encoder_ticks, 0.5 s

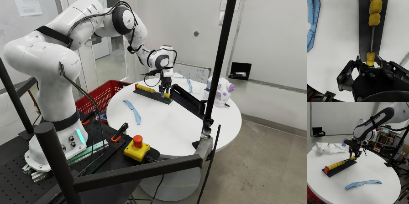R joints 7 65 -14 -77 17 139 82, 705 -51 55, -2 -2 -100, 100 -5 -2, 56. Camera -259 -560 687, 71 45 -54, 53 -85 0
2128,2787,1889,1166,2236,3634,2981,56

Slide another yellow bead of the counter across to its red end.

2111,2815,1905,1198,2245,3651,2959,56
